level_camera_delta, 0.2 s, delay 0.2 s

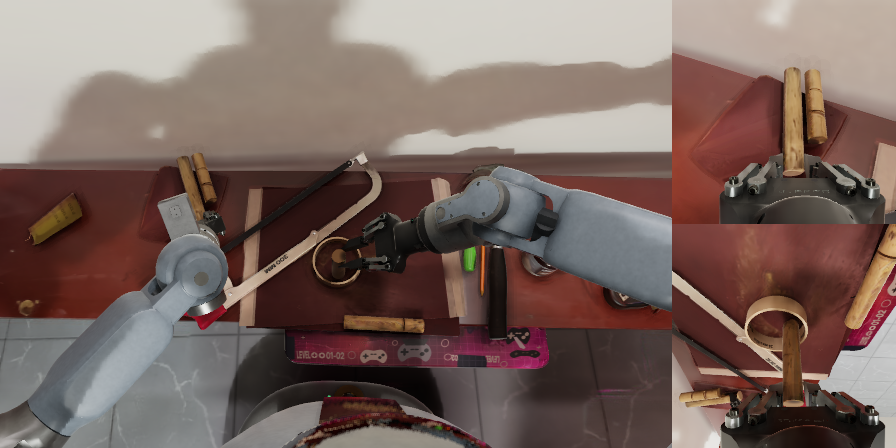R 12 871 234, -71 71 -4, 7 2 -100, 22. L -255 975 342, -20 82 54, 94 0 34, 23. Camera 993, 0 95 32, 100 0 0

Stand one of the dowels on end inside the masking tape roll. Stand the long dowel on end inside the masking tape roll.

R501511498500500500478 L500500500500500500477
